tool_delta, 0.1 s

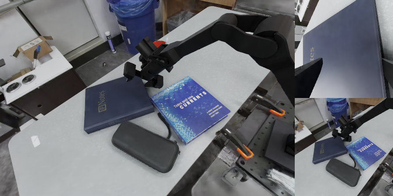R -115 472 442, -66 73 19, 75 65 9, 86. Camera 516, -11 80 59, 99 14 0

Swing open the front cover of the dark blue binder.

R499499505500500500500
